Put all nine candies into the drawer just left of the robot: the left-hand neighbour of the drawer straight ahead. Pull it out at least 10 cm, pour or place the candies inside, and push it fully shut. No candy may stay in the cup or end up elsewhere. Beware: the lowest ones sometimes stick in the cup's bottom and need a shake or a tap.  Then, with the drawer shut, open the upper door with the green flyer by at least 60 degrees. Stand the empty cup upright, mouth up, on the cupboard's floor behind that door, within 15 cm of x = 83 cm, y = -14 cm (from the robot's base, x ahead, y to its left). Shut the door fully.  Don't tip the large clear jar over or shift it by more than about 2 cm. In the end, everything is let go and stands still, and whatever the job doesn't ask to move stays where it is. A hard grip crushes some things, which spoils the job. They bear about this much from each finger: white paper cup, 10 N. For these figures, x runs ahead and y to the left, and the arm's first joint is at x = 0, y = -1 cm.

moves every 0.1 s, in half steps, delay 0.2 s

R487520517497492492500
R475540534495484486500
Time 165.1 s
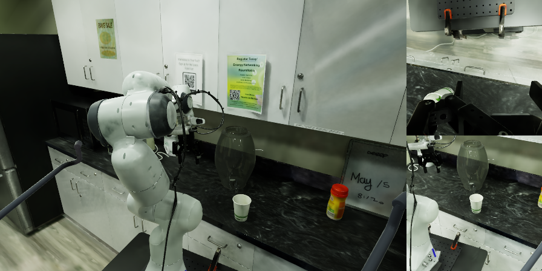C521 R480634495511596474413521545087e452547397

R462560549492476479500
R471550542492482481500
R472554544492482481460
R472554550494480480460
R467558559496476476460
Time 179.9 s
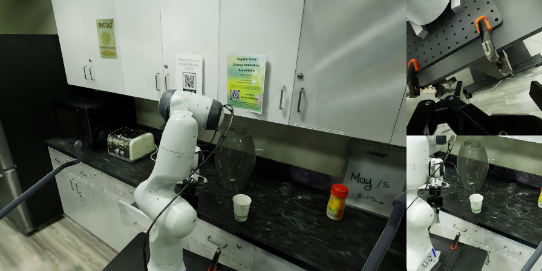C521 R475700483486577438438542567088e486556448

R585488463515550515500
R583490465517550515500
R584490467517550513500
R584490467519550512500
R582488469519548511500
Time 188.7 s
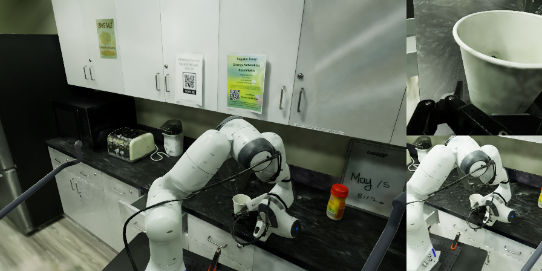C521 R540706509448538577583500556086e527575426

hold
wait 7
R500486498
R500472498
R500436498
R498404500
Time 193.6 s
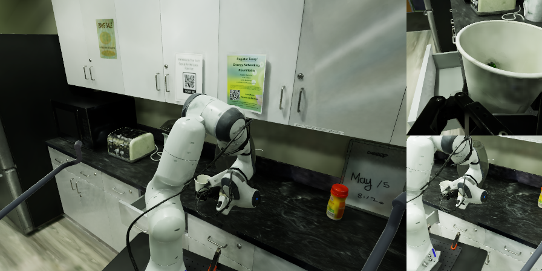C521 R491684524432532566571503571071e503557434

R409516489497490488500
R427516488497492486500
R425518486497492486500
R422518484497492486500
R410520483497490486500
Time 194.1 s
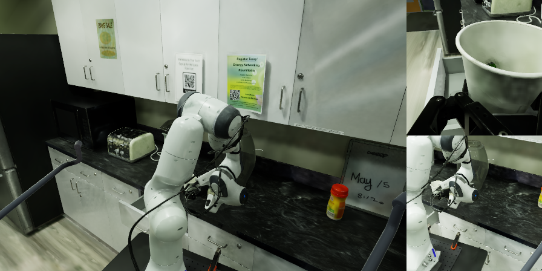C521 R474685526428532562566503575071e499556437

R428520482497490486500
R426522482497490486500
R424524482499490486500
R412526481499490486500
R430526480499492486500
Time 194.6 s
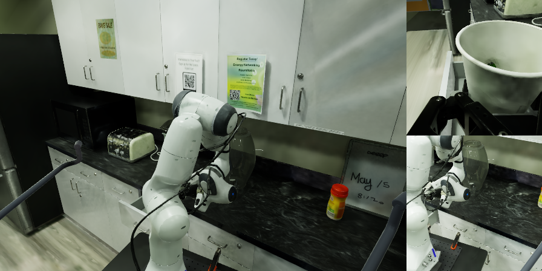C521 R460686527425533558562503578071e496556440

R426528478497490486500
R424528480499490488500
R412530481499490488500
R430530480499490488500
R426532478497490488500
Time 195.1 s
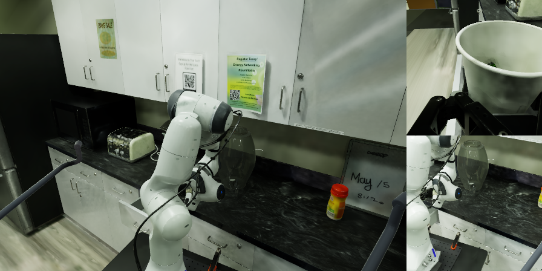C521 R446686527423533554558503581071e493556444

R424534478497490490500
R414534479497490490500
R430532480497492490500
R431540490490496495500
R432546502482500499500
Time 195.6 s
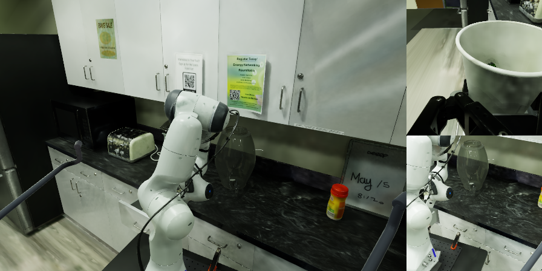C521 R430688526420534550554503584071e490557448

R425552510476502504500
R417560519469504509500
R419562521465506509500
R428560522467506509500
R451552512474504504500
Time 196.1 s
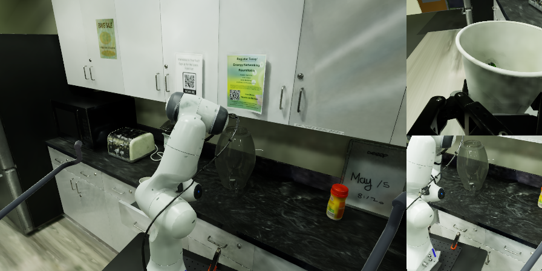C521 R417692528419534547554515583071e491561455

R461548509478504502500
R470544506480504500500
R472542504480502500500
R472540500482502499500
R476538498484500497500
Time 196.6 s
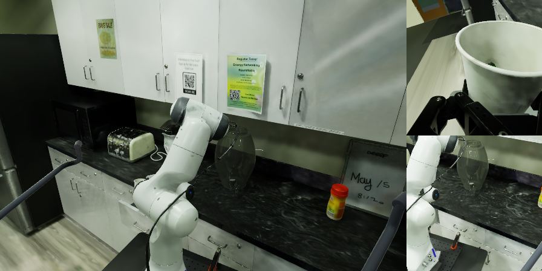C521 R408696532418533546555529578071e493569464

R480538496486500495500
R482536495486500495500
R482536495486500495500
R481536493488500495500
R487534491489498493500
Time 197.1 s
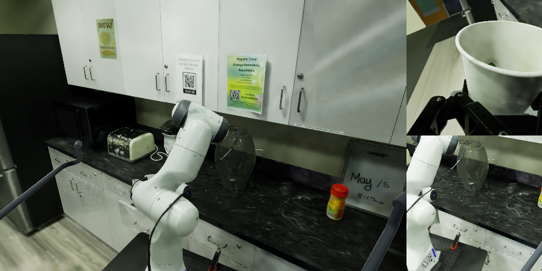C521 R403698534417533545555537575071e493573468

R493532489491498491500
R499530486493498491500
R501528486493498491500
R501526486493498491500
R501526486493498491500
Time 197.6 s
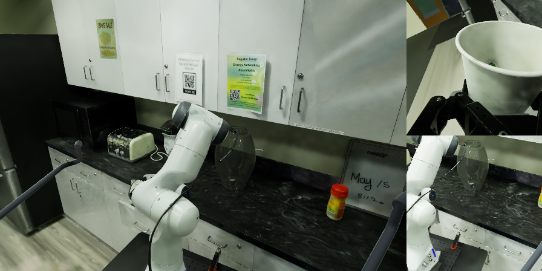C521 R401699535417533545555540573071e493575469

R499522488495498490500
R499516490498498494500
R502508496
R504502500
R506500502
